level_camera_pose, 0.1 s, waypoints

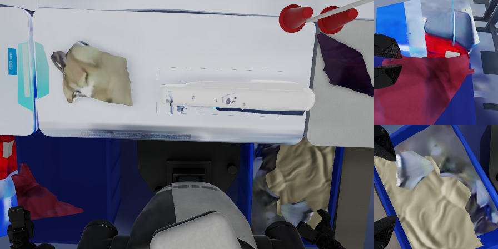R 561 1244 -688, 9 100 -4, 47 0 88, 92. L -684 1143 -602, -46 88 10, 89 46 4, 10. Camera 1176, 0 98 -20, 100 0 0
R640811078509600496547500588092 L329786099454588510589546504010

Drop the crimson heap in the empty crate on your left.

R640811078509600495547500588092 L330792091458590507591542503000
